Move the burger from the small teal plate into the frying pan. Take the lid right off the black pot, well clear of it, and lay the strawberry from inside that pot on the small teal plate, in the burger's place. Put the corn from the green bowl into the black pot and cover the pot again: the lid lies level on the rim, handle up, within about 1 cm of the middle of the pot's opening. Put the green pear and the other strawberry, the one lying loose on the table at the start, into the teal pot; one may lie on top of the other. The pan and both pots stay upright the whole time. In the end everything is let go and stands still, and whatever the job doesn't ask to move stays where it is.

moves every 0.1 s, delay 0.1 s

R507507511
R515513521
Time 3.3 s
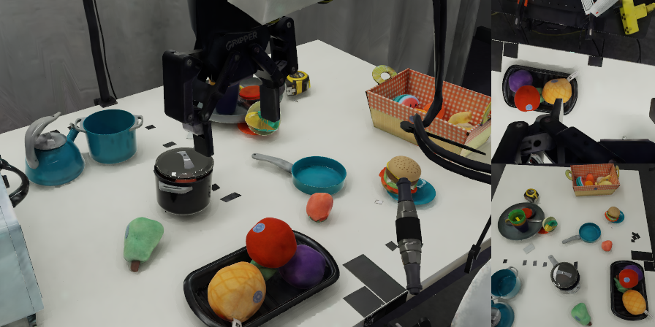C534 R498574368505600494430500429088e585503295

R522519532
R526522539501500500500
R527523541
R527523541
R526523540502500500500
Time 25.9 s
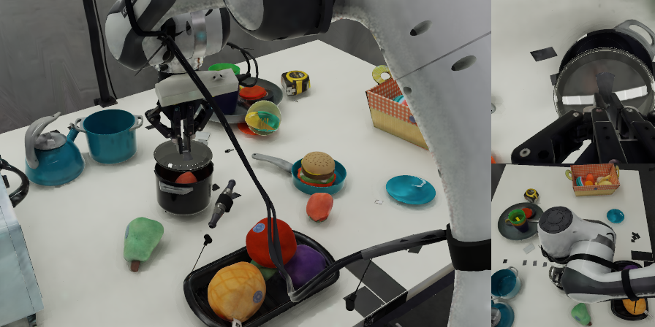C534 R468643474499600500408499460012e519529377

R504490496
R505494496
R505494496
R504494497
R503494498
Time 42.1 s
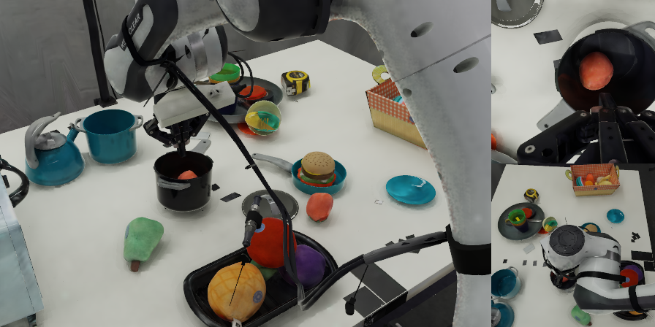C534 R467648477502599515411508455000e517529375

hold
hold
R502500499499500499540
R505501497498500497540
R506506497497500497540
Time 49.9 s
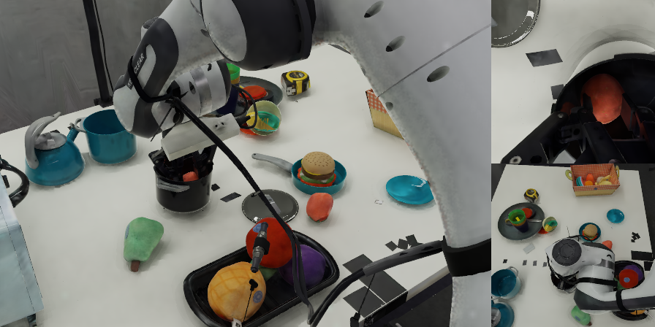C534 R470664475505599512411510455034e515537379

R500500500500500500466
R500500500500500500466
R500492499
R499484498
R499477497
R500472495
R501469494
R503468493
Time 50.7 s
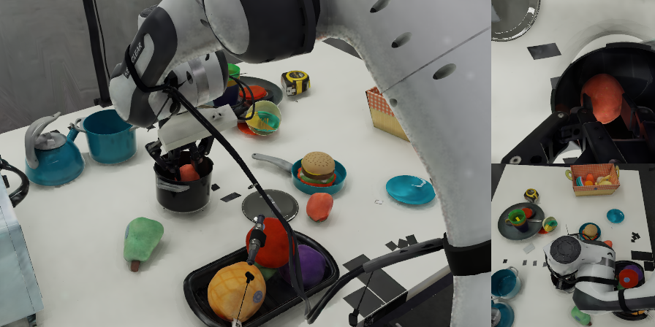C534 R469659476504599512411509454034e515534378

R505463493
R506459492
R507454493
R508452493
R508466493
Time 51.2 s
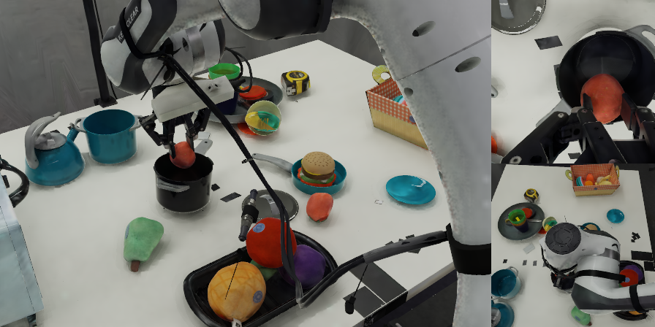C534 R467644475503599511411508455034e518528374

R509481494
R509495495501499497490
R509502496501499497490
R508504497501499497490
R505502498
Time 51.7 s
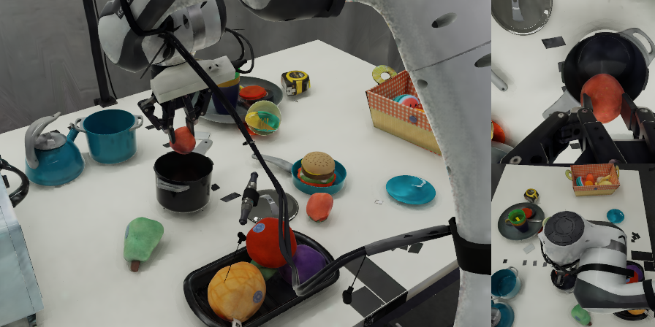C534 R469637474504599511412509454034e520523372

R502499500
R500497501
R499496501
R500497500
R500499500
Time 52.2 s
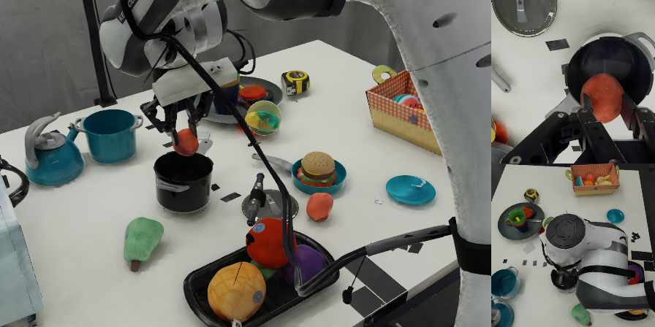C534 R469638474505599512412510454034e520523372

hold
hold
hold
R509496502
R519492503500498500490
R532492503499497500490
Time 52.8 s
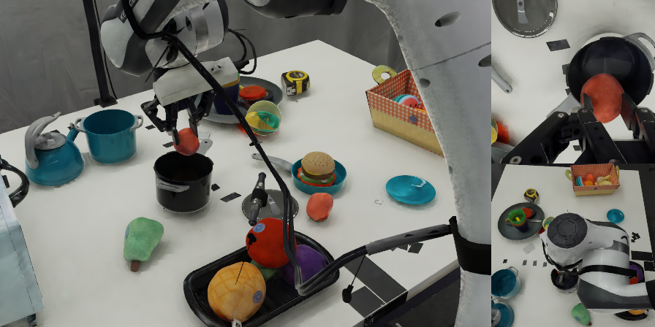C534 R470637474506599512412510455034e521522371

R542493502498495500490
R548495502497494501490
R550497502497493501490
R549498501497493501490
R546499500498492502490
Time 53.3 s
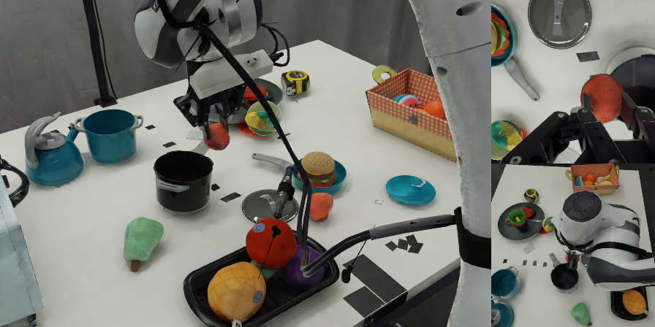C534 R486636475506599511413511452034e527518371

R544499499498492502490
R543499499497492502490
R543498499497493502490
R543498500497493503490
R543499501498493503490
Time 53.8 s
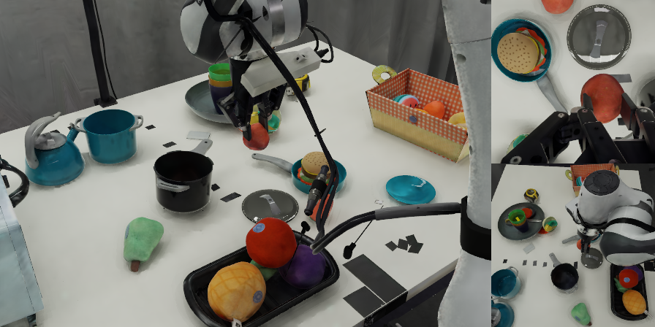C534 R505636475507599509417510446034e534514371

R542500501498493504490
R541501501497493504490
R540502501497494504490
R539503502497494505490
R538504502497494505490
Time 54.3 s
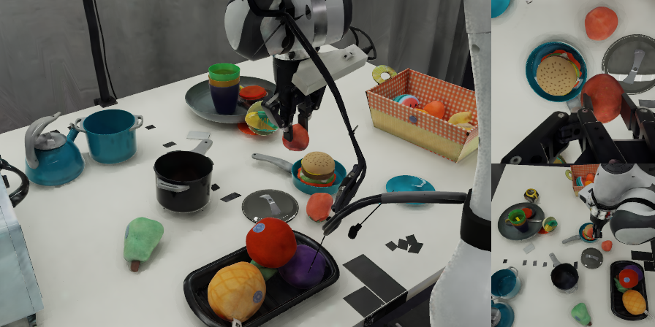C534 R524637476507599507421510440034e540512371

R537505502498494505490
R537506503498494506490
R536507503498494506490
R536508503498494506490
R536509504498494506490
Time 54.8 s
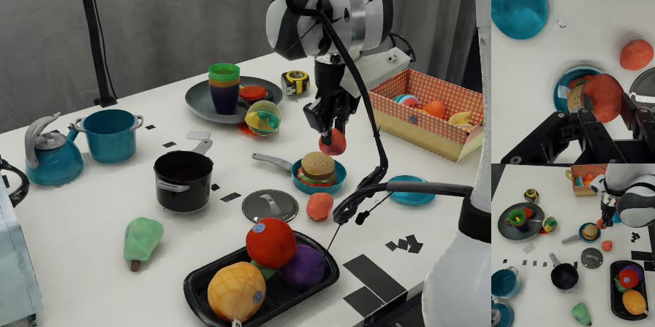C534 R541640476506600505425508435034e546511373

R535511505498494506490
R535512506498494505490
R535514508499494505490
R536517509499495505490
R536520510499495505490
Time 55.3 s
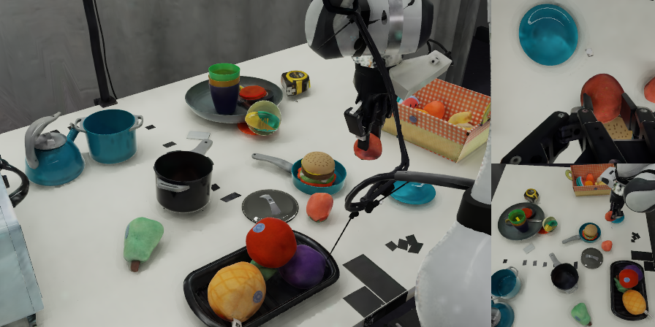C534 R558642475505600502429505430034e551512375

R537521511498495505490
R537522513498494505490
R536523515499494505490
R534524517499494505490
R522520517500496505490
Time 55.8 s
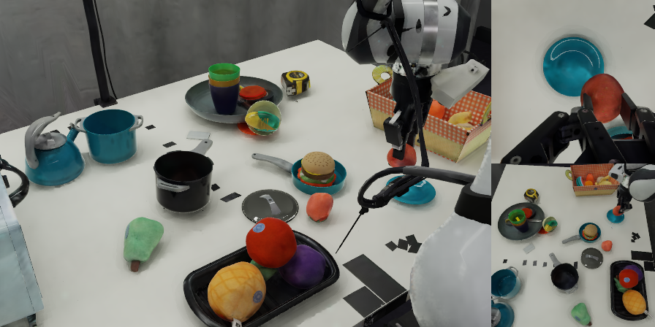C534 R575647474504600500433503426034e557514378

R514524517500497505490
R507527517500497505490
R504528516500497505490
R503526516501498505490
R502524516501499505490
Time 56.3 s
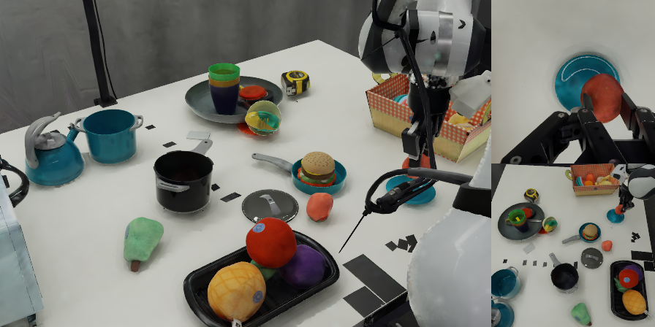C534 R582653474504600499436501423034e560517382

R500522515501499505490
R498520515501499505490
R497519514501499505490
R497516514501499505490
R497516514501499505490
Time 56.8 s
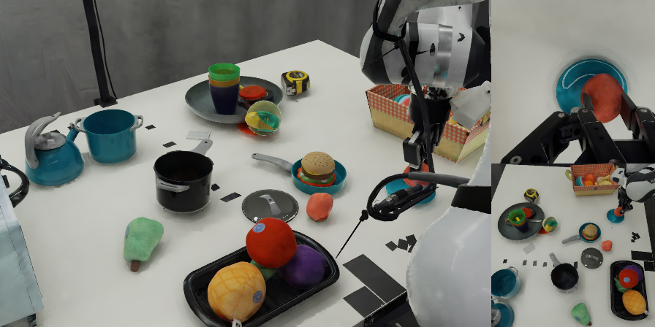C534 R583658475503600499436501423034e560520385

R497516514501499504490
R497515514501500504490
R497514513501500504490
R497512513501500505490
R497510513501500505490
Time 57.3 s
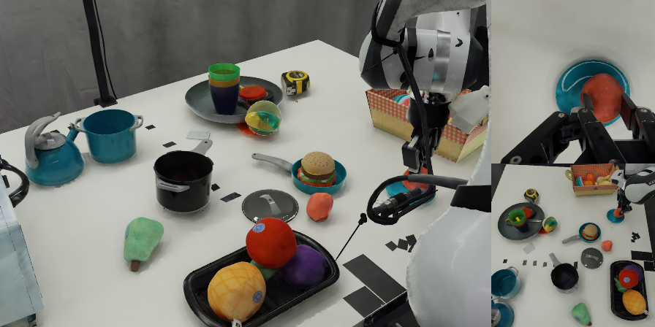C534 R583660475504600498436501423034e560522386

R497509513501500505490
R497508513501500505526
R498508512501499504526
R499506508501499502526
R500504504500500501517
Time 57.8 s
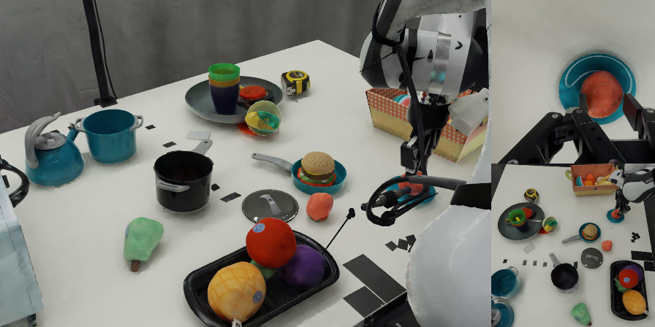C534 R583662478500600500436500423049e561523387

hold
R498498499
R498497498
R499497497
R499497497
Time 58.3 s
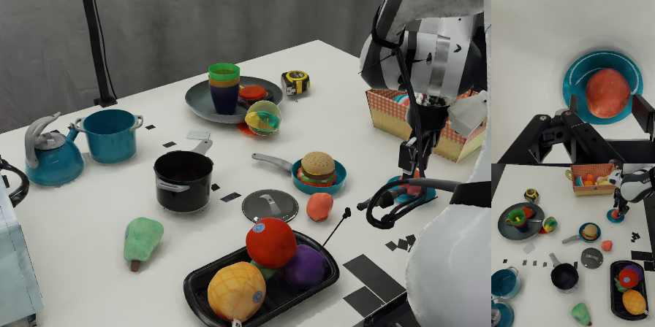C534 R582663479500600500436500423059e562525388

R499497497
R499497497
R500497497
R500497497
R500497498
R500497498
R499482498
R498469499
R490462504501499499500
R482461509503497498500
R473471514504496497500
R467484516504496496500
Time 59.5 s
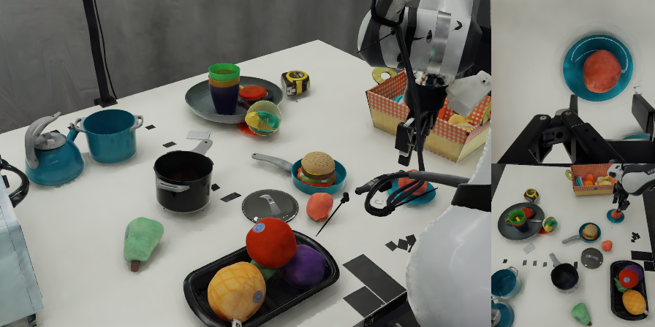C534 R578652482498600502438500422059e560521385

R466494518504496495500
R466499521505495494500
R468500526506495494500
R469500530506495493500
R469501532506496493500
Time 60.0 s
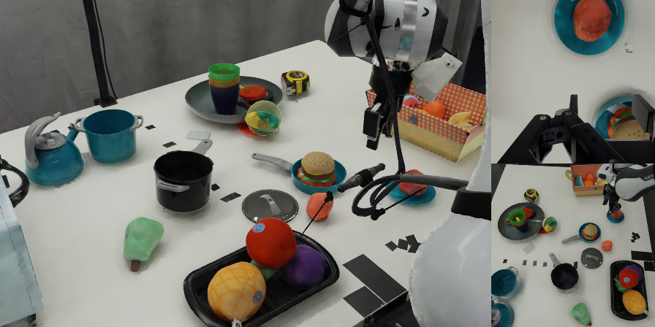C534 R563647487498600507443505418059e555519383

R468503535507496493500
R467505536507495493500
R467507537507495493500
R467508538507495493500
R467507538507496493500
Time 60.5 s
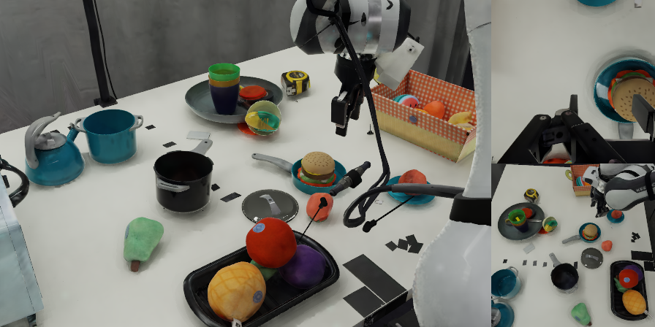C534 R548644496501599513449512415059e549521384

R466507539507496493500
R466507539508496493500
R466506539508495493500
R466506539508495493500
R466506540508495493500
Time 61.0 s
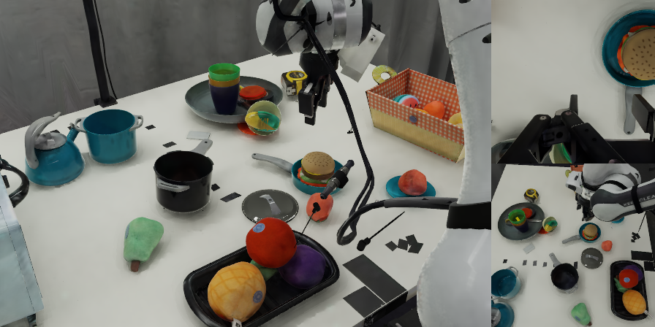C534 R533642505504598520456519412059e543526387

R466506540508496493500
R466506540508496492500
R466507539507496492500
R478508531505498493500
R481508530505498493500
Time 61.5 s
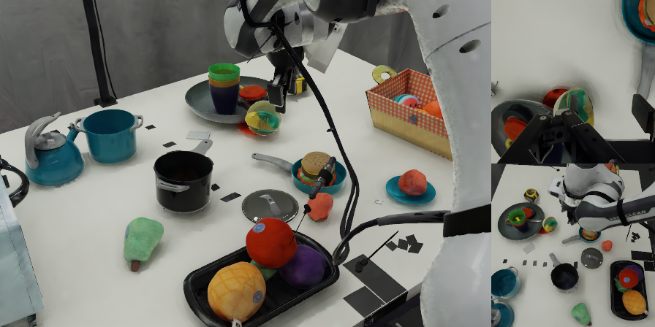C534 R518640515505596527462527411059e537533390

R484508528505498493500
R484507528506498493500
R489508523505499494500
R490509521505499494500
R492509519504500494500
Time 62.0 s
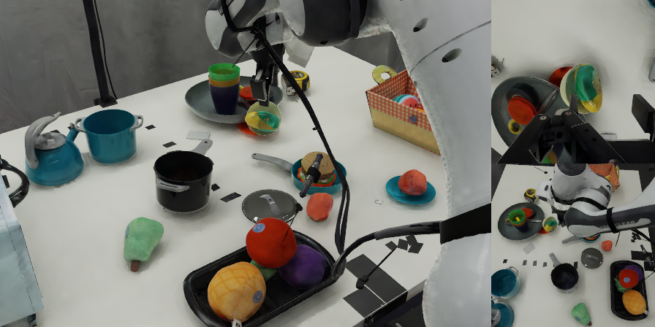C534 R510639521506595531467531411059e534539392

R493508519504500494500
R494508518504500494500
R495508517504500494500
R496509516504500495500
R496509516504500495500
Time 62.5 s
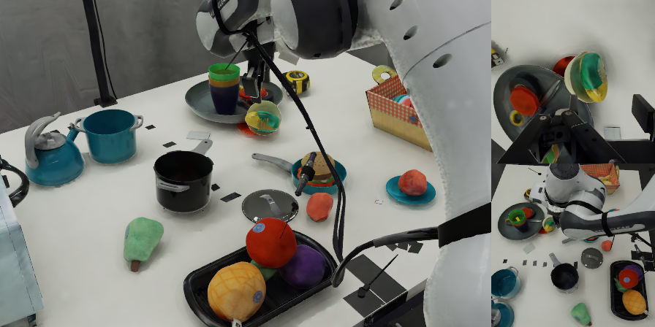C534 R506639523507594532469533411059e532542393

R496509516504500495500
R498509514503501495500
R500510512503501495500
R502510511503501495500
R504510510503501495500
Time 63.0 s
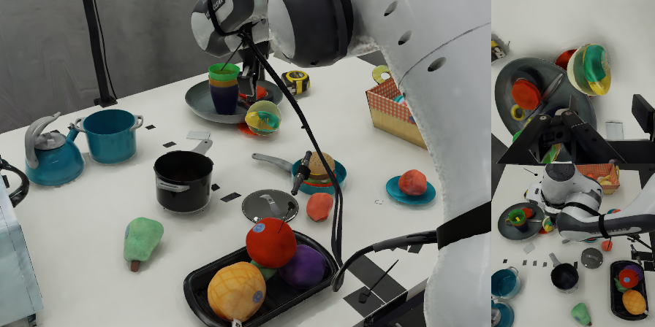C534 R504638525507594533470534411059e531545394

R504510510503501495500
R504510509503502495500
R502509508502501496500
R501507506
R500503504
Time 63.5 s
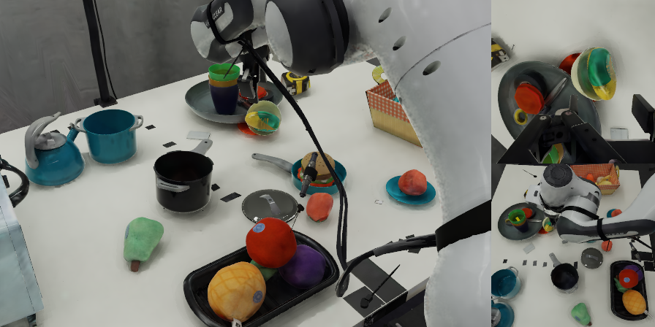C534 R505641527511593535470536412059e531547394

R501499502
R501497500
R501497499
R501498498
R501499497
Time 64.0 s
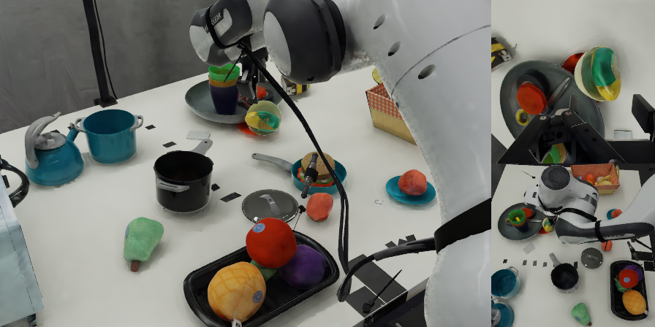C534 R504641528512593535471538412059e531550395

R501499497
R501499497
R501499497
R501499497
R501499497
R503506498498493501500
R505513500495485501500
R506519501494478502500
R505522504494475503500
R504530509496481503500
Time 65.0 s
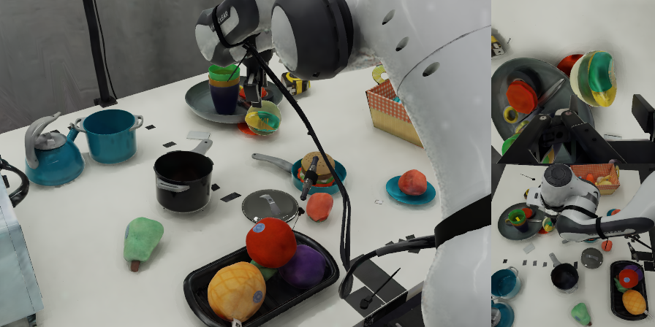C534 R506644527509594532482533407059e533550397

R500538513498488503500
R495539516500494503500
R491538518501496503500
R490533518502496503500
R491529518502497503500
